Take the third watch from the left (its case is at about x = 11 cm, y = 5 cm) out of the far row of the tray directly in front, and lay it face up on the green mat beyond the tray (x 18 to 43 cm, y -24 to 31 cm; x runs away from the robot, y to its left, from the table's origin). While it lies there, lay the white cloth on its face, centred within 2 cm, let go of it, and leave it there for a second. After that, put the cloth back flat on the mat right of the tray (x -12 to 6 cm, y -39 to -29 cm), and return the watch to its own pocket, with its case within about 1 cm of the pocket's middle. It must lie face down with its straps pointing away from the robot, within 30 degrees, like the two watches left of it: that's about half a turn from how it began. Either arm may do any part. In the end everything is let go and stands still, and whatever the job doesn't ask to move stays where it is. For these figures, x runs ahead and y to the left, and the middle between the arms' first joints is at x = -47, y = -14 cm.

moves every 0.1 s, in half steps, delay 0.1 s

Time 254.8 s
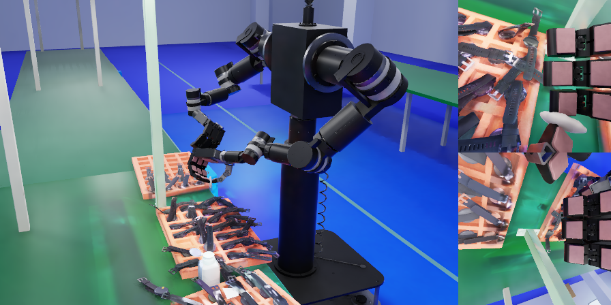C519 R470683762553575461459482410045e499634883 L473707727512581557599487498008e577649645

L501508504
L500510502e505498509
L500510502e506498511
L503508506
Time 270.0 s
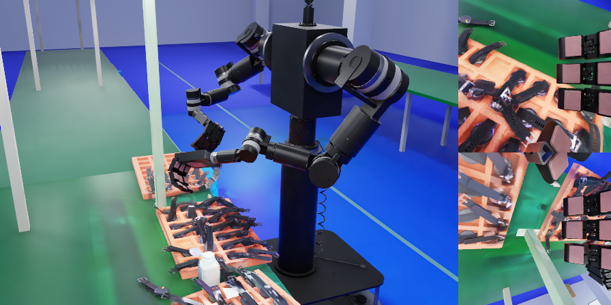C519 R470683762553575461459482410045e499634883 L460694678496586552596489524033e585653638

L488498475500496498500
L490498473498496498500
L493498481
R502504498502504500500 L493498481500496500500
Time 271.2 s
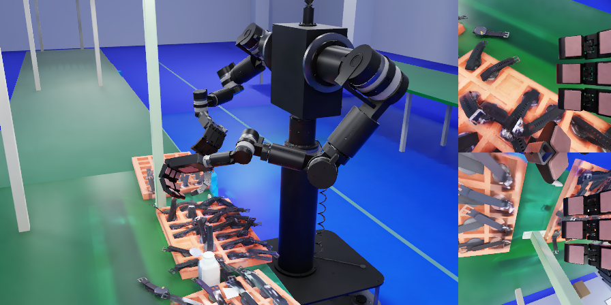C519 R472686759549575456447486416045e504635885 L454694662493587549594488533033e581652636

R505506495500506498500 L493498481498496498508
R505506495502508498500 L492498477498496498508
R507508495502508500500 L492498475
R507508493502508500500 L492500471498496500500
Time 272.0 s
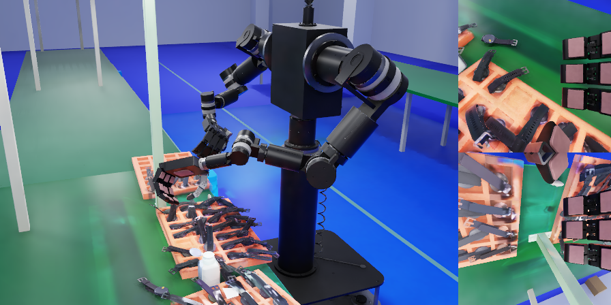C519 R474689757546575452438488422045e509636886 L451693652493588546592488538040e579651633

R505504495 L495498481
R505506495502506500500 L495498482500498500505
R505508495502510500500 L494500477500498498505
R509508495500508498500 L494500473498498498500
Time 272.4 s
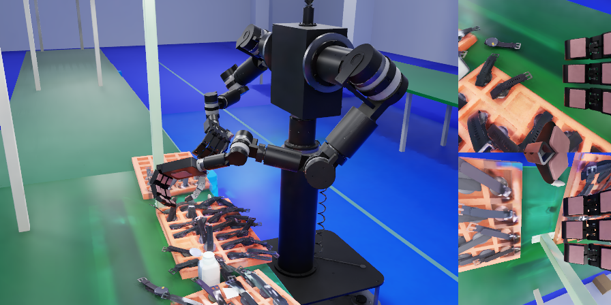C519 R475691756543576450433489426045e511637886 L450693647493589545591487540046e577651631

R509508493502508498500 L494498473498498498500
R507508493502508498500 L494500473498498498500
R507506493500508500500 L494500473498496498500
R507508495502508500500 L494500473
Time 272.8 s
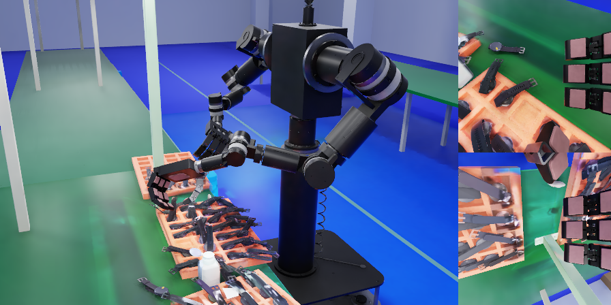C519 R477693754540575448429490431045e513638886 L449693641493590543589486542045e575650628

R509508495502508498500 L494498473498498498500
R505506495 L495498479
R505506495502506498500 L495498481498498500505
R505506495502508498500 L494500475498498500505
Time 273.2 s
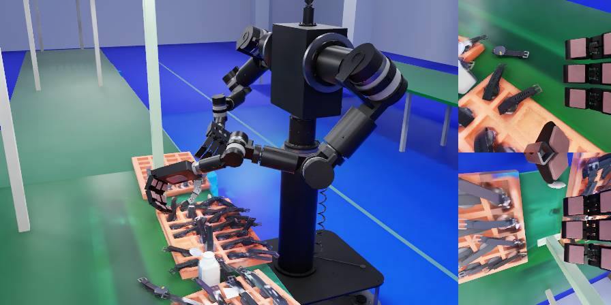C519 R478694753539575447425492434045e515639886 L448693637493590542589486544047e574650626

R507506493500508500500 L494500473498498498500
R507508493502508500500 L496500472498498498500
R509508493502508498500 L494498473498496498500
R507508493500508498500 L494500473
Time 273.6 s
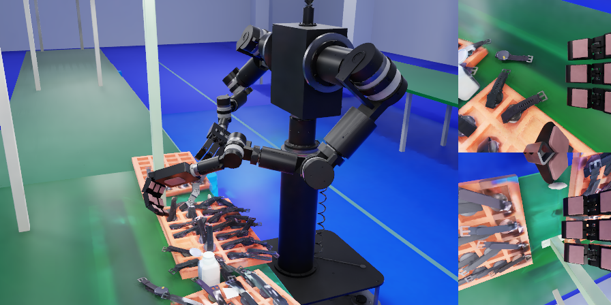C519 R479695752536576445421494439045e516640885 L447694630494591540588486546050e572649624

R509508495502508498500 L494498473498498498500
R507508495502508500500 L496500470
R503504495500506500500 L495500481498498498500
R505506495502506498500 L495500481498498498505
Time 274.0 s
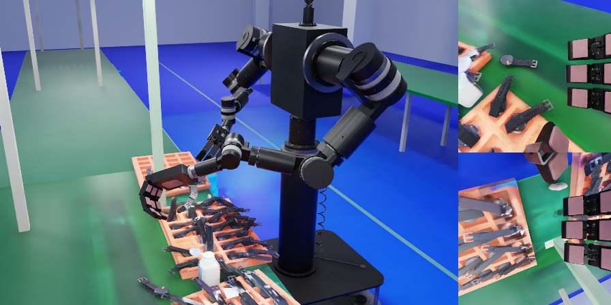C519 R480697751533576444417495444045e516641884 L446694625494592539587485547050e570648621

R505508493502508500500 L494498477498498498505
R505508493502508500500e493504493 L494498473
R507508495502508498500 L494498473498498498500
R505508495502508498500e491504491 L496500472498496498500
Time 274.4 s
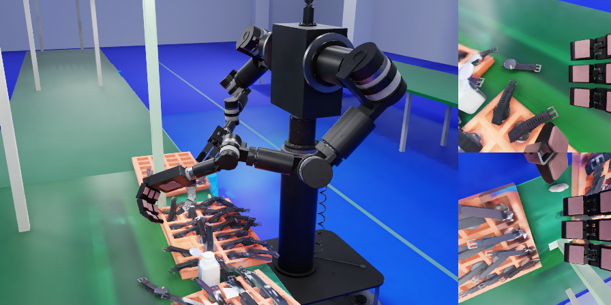C519 R481699750530576443414496450045e513641883 L444694620495593537586485549055e569647619

R507508493500508498500 L494500473
R507508493500508498500 L494500473498498498500
R505508493502508498500e496506488 L494498473496496499500
R505506495e495504493 L495498481
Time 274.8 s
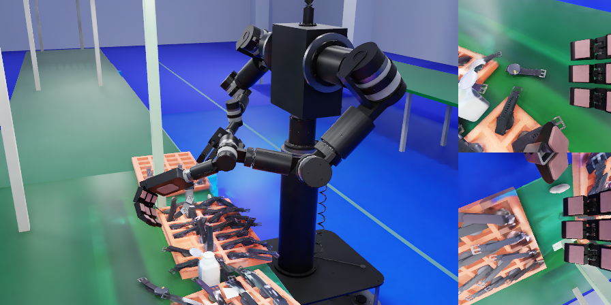C519 R482701748527576442411498455045e514643881 L443694614495593535585485551055e567646617

R503506495 L497500482
R503508495500502500500 L496500474498498498500
R503510495 L496502472
R505510495 L496500472497498496500
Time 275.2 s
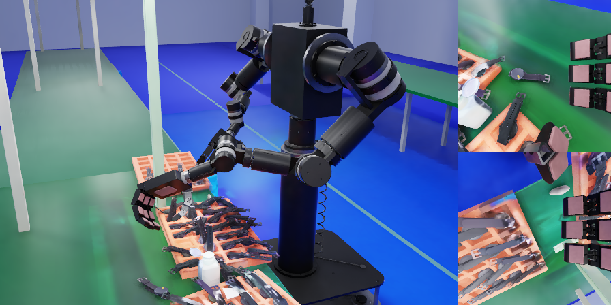C519 R482702748527576441410498456045e515644879 L443694610496594534584485552055e566645615

R505510493 L498500472
R503510493500502500500 L496500472498498498500
R503510495 L496502472496498499500
R505508495 L496500474498498498500
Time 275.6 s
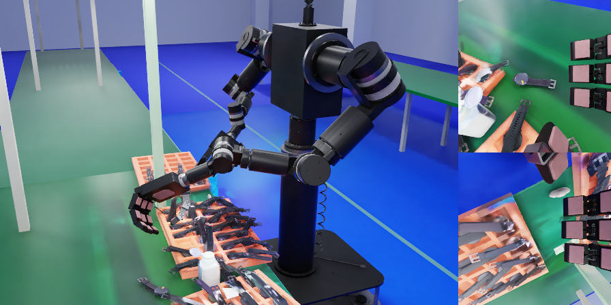C519 R483704746526576441410498457045e519646877 L442694603497595532583484554055e564644612

R503510495 L498500474497498496508
R501510494 L498500472497498496508
R503510493 L496502472498498498500
R503510495 L498502472496498499500
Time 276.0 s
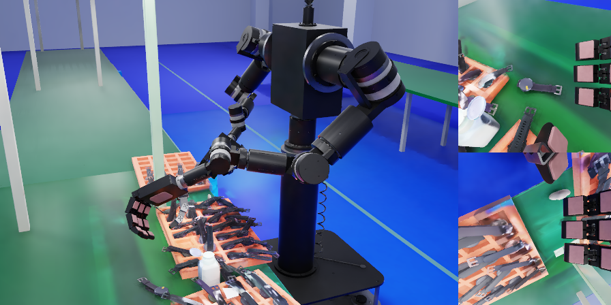C519 R484706745526576441410498457045e523648876 L442695597499595530582483555062e562642610

R503512495 L498502472495498497500
R503512495 L498502472e492492477
R503510495 L498502472498498498500e494492475
R501508496e501504494 L499502478
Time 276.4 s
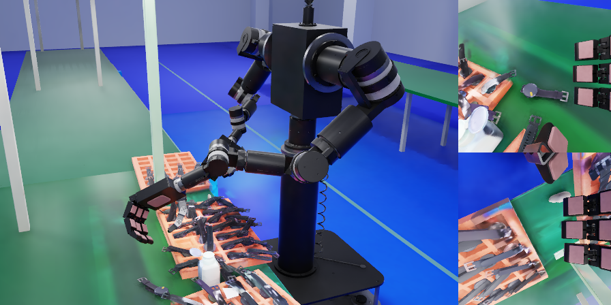C519 R484709744526576441410498457045e527649874 L441696591500596528580483557062e560641607

R501508496e501504494 L497500478498498498500
R501510496 L498502474497498496500
R501512496 L498502472497498496500
R503512493 L498502472497498496500
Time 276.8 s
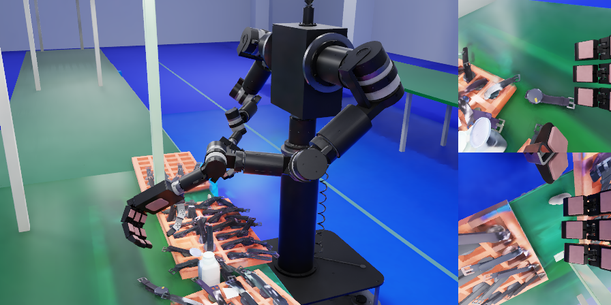C519 R485710743526576441410498457045e528650872 L441696587502596527579482558062e559639605

R503510493 L498500472496498499500
R501510496 L498500472496498499500
R501510496 L498502472497498496500
R501508496 L499502478
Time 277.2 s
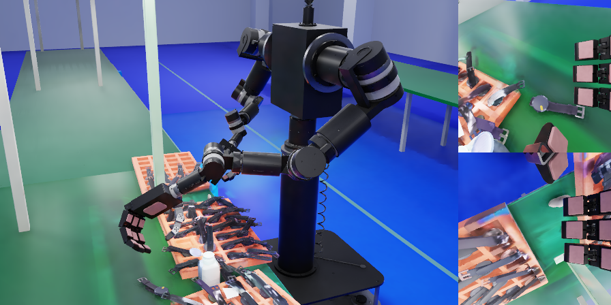C519 R485713742526576441410498457045e531651870 L441697580504597524578482560062e557637603

R502504498 L499502478498498498508
L498506476497496496508
L498506474497498496500
L498504474495498497500
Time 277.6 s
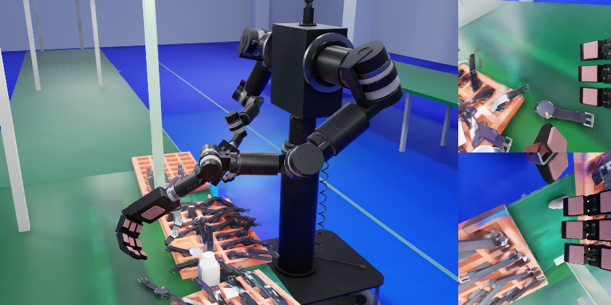C519 R485713742527576441410498457045e532652869 L441698575506597523577481561070e555635601

L500504472
L498504474498498498500
L499504480497498496500
L502510484
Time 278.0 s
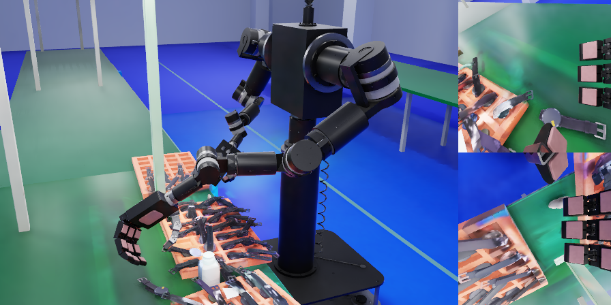C519 R485713742527576441410498457045e532652869 L440699570508598520575481563070e553633600

L503516481
L505518479
L503518479
L504516483
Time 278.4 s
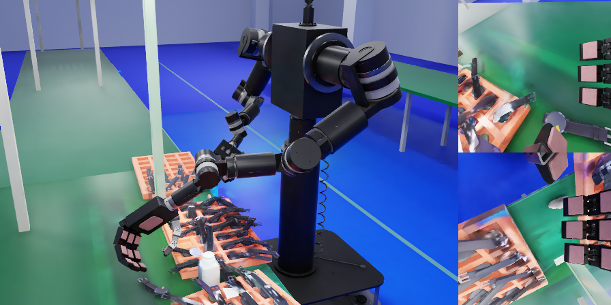C519 R485713742527576441410498457045e532652869 L441703566508598520575481563070e552632599

L504518487
L504520487
L504518489
L505516491
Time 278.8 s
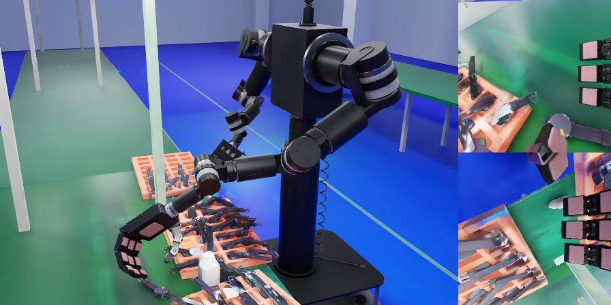C519 R485713742527576441410498457045e532652869 L442707563508598520575481563070e552631598

L505516491
L503514491
L503510493
L503508495
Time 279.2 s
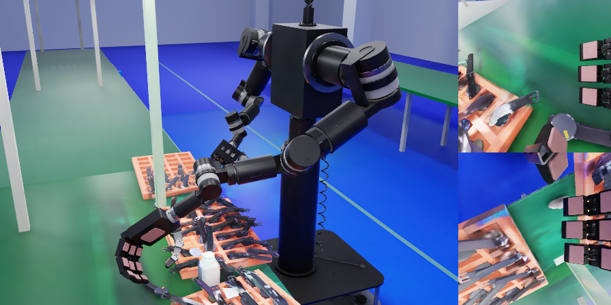C519 R485713742527576441410498457045e532652869 L443710562508598520575481563070e551631598

L503510495
L501510496
L501508496
L501506496
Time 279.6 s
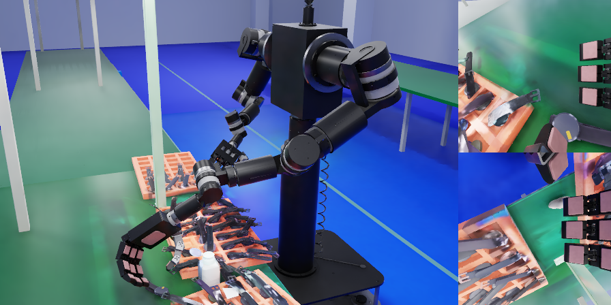C519 R485713742527576441410498457045e532652869 L444712561508598520575481563070e551631597

L501506496
L501506496
L501506496
L500504498
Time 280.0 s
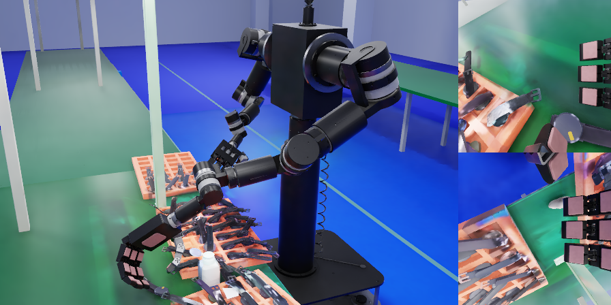C519 R485713742527576441410498457045e532652869 L444714560508598520575481563070e551630597

L500504498
hold
L502502498
L502504498
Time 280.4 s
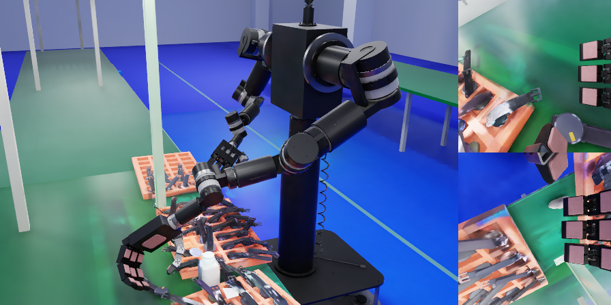C519 R485713742527576441410498457045e532652869 L444714559508598520575481563070e550630597

L500504498
L500504498
L500504498
L502504498
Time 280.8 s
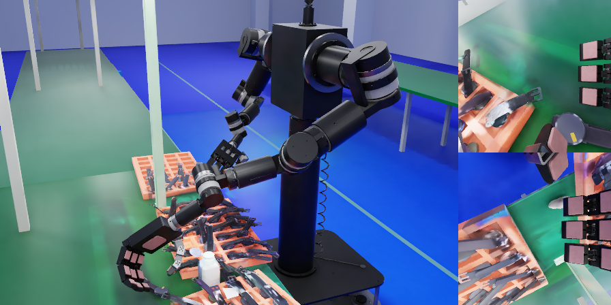C519 R485713742527576441410498457045e532652869 L444715559508598520575481563070e550629597

hold
L502504498
L500504498
hold
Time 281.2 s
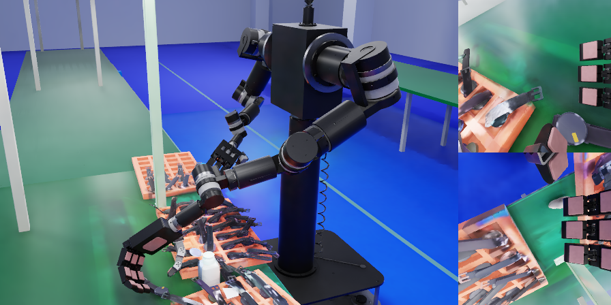C519 R485713742527576441410498457045e532652869 L445716559508598520575481563070e550629597

hold
hold
hold
R500502500
R500504500
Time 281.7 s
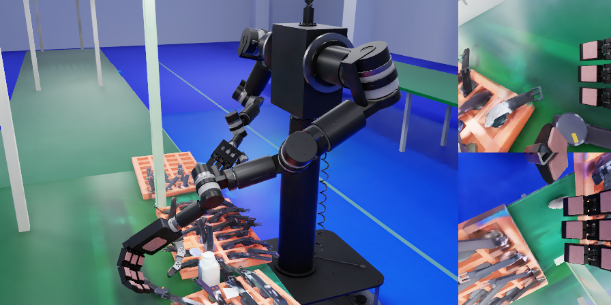C519 R485714742526576441410498457045e532652869 L445716558508598520575481563070e550629597

R500504500
R500504500
R500506498
R500506498
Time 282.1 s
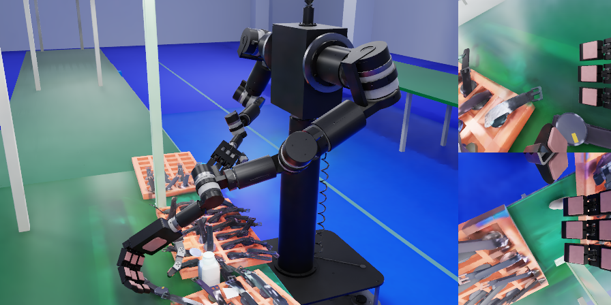C519 R485715742526576441410498457045e533652869 L445716558508598520575481563070e550629597

R500504500
R500504500
R500506500
R500506500
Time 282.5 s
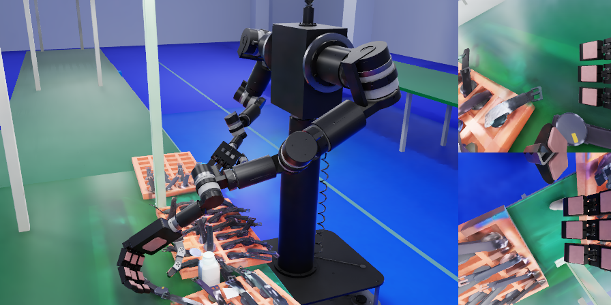C519 R485716742526576441410498457045e534653868 L445716558508598520575481563070e550629597

R500504500
R500504498
R500506498
R500506500
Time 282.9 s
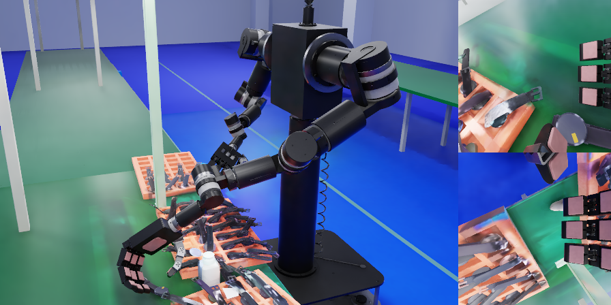C519 R485717741526576441410498457045e535653867 L445716558508598520575481563070e550629597

R500504500
R500504500
R500506500
R500506500
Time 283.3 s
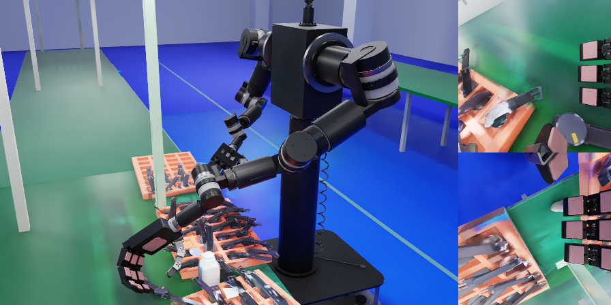C519 R485717741526576441410498457045e536653866 L445716558508598520575481563070e550629597

R500504498
R500504498
R498504500
R498506500
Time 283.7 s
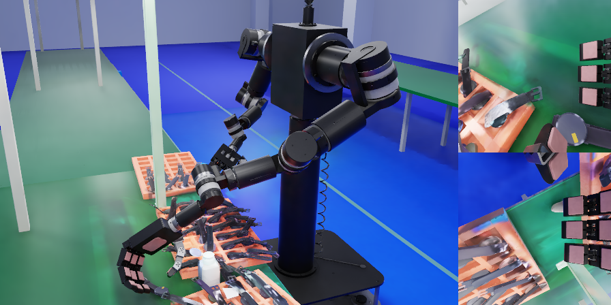C519 R485718741526576441410498457045e537654865 L445716558508598520575481563070e550629597

R500506500
R502504500
R500504500
R500506498
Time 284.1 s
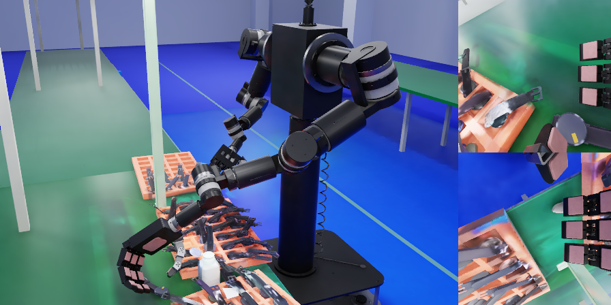C519 R485719741526576441410498457045e537654865 L445716558508598520575481563070e550629597

R500506498
R500504500
R500504500
R500506500
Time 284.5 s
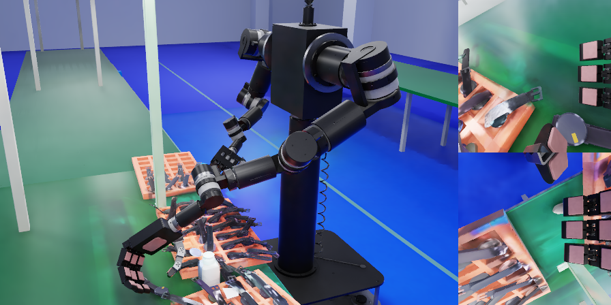C519 R485720741526576441410498457045e538654864 L445716558508598520575481563070e550629597

R500506500
R500504498
R500504498
R500504500
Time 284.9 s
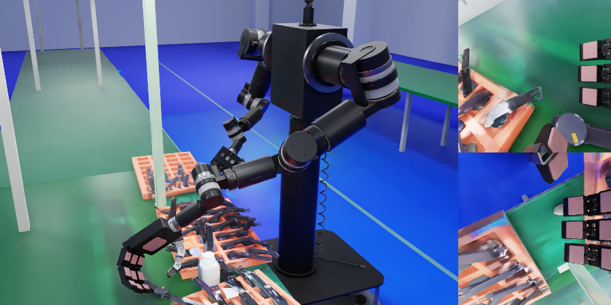C519 R485721741526576441410498457045e539654863 L445716558508598520575481563070e550629597

R500504500
R500506500
R498506500
R498504498
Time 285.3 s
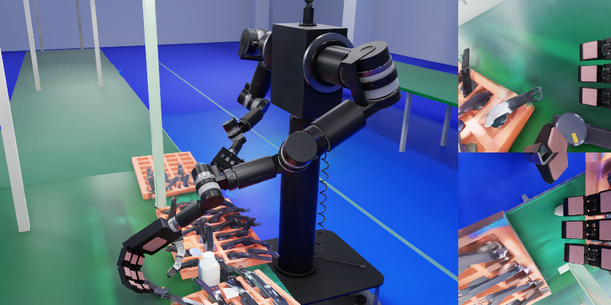C519 R485723741527576441410498457045e539655862 L445716558508598520575481563070e550629597

R500504498
R500504500
R500506500
hold
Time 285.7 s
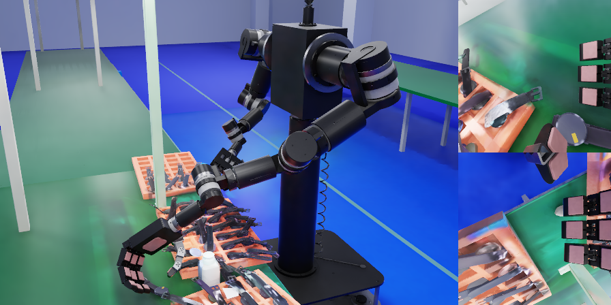C519 R485723741526576441410498457045e539655862 L445716558508598520575481563070e550629597

R500502498
R498502498
R496502499
R496502499
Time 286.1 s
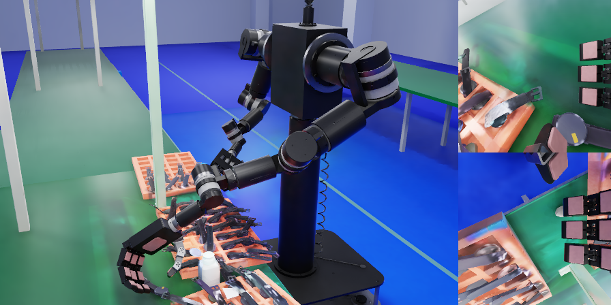C519 R484724740527576441410498457045e539655861 L445716558508598520575481563070e550629597

R496502499
R496504499
R496504499
R496502499
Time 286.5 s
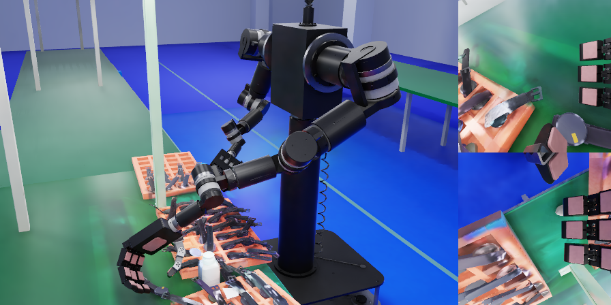C519 R483724740527576441410498457045e539655860 L445716558508598520575481563070e550629597

R496500499
R496500499
R496500499
R496500499
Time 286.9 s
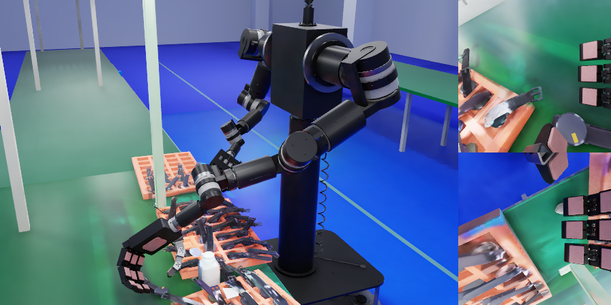C519 R482724740527576441410498457045e538655860 L445716558508598520575481563070e550629597

R496502499
R496502499
R495500497
R495500497
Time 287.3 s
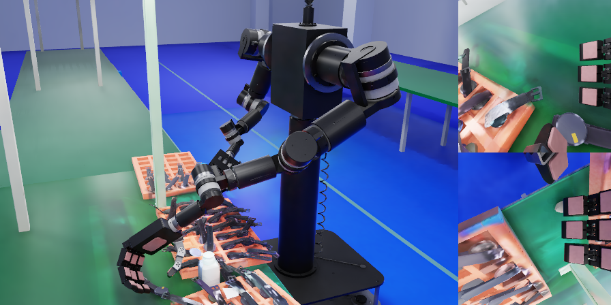C519 R481725739527576441410498457045e537656860 L445716558508598520575481563070e550629597

R496500499
R496500499
R496500499
R496500499
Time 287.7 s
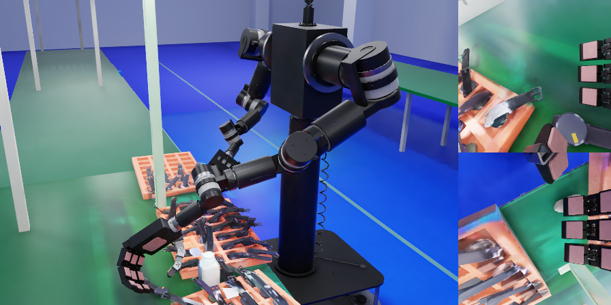C519 R481725739527576441410498457045e537656859 L445716558508598520575481563070e550629597

R496500499
R496500499
R496502499
R496502499
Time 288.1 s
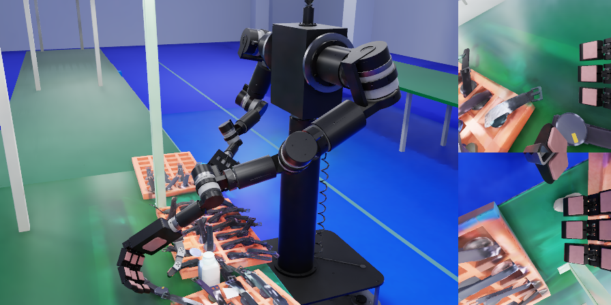C519 R480725739527576441410498457045e536656859 L445716558508598520575481563070e550629597

R496500499
R496500499
R496500499
R496500499
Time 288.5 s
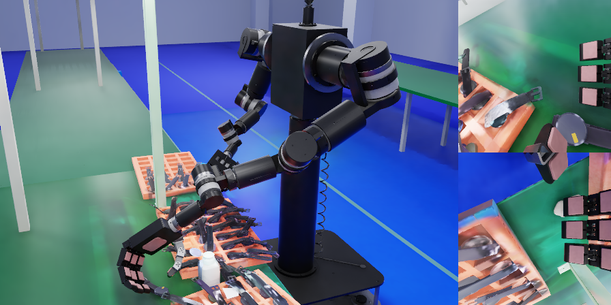C519 R479725738527576441410498457045e535656858 L445716558508598520575481563070e550629597

hold
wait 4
R498500498
R496500499
R495502497
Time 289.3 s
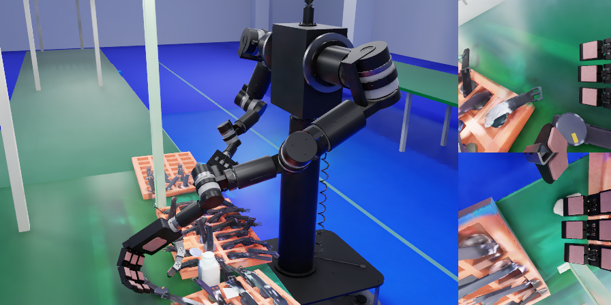C519 R478725738526576441410498457045e534656858 L445716558508598520575481563070e550629597

R495502497
R495500497
R496500499
R496500499
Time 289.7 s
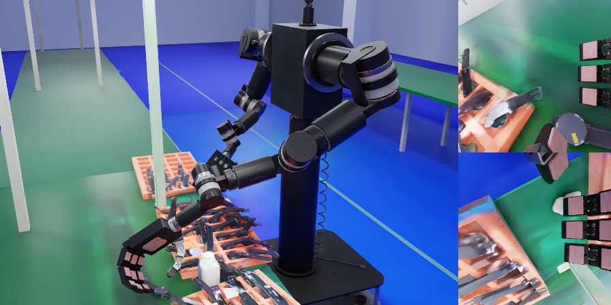C519 R477725738526576441410498457045e534656858 L445716558508598520575481563070e550629597

R495502497
R495502497
R495500497
R496500499
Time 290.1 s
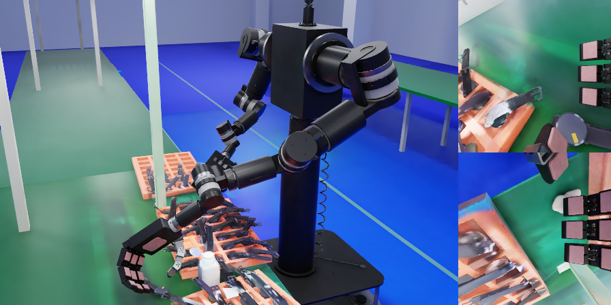C519 R476725737527576441410498457045e533656857 L445716558508598520575481563070e550629597

R496500499
R495500497
hold
R498502498
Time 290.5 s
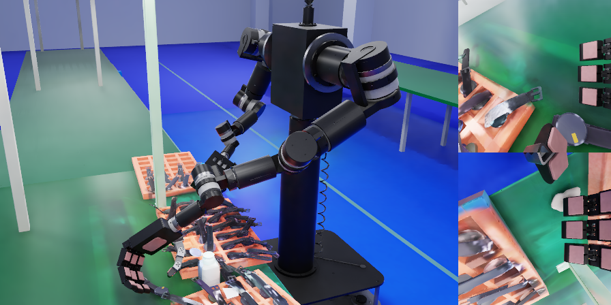C519 R476725737526576441410498457045e532656856 L445716558508598520575481563070e550629597

R496502499
R496502499
R496502499
R495502497
